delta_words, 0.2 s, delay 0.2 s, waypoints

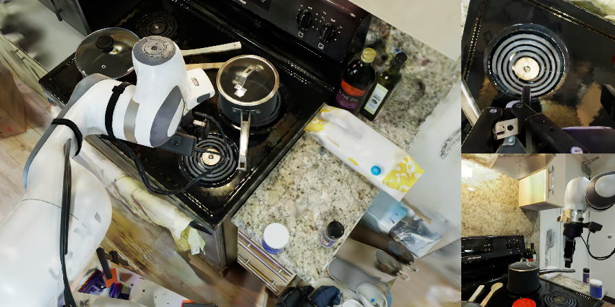R -128 828 464, 1 100 9, -96 -2 29, 76. Camera 1003, -1 89 45, 100 1 0

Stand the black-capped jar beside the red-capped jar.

R right 57 down 1 near 39 tipright 1 open 1
